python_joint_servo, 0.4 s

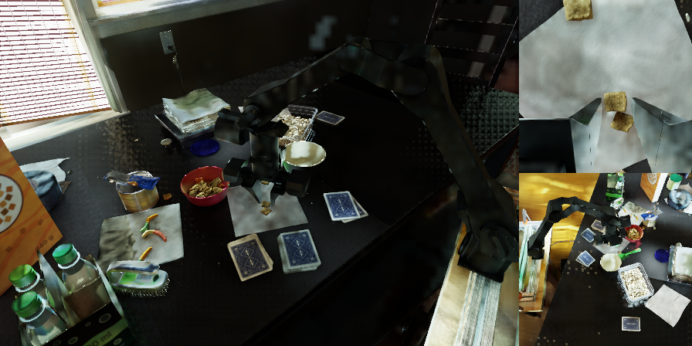R joints 9 128 93 -54 0 83, 416 68 17, 2 0 -100, -96 -28 -2, 27. Camera 96 477 503, 50 -61 -61, -80 -60 -6
arm.servo_j([0.159, 2.228, 1.622, -0.946, 0.000, 1.446])
arm.gripper.move(0.027)

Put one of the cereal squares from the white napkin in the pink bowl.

arm.servo_j([0.162, 2.235, 1.615, -0.931, 0.006, 1.452])
arm.gripper.move(0.028)
